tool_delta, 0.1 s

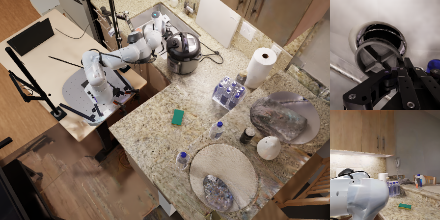R -2 1751 1675, 20 92 33, -98 16 16, 7. Camera 1784, 0 89 46, 100 0 0

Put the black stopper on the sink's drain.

R500500500500500500495
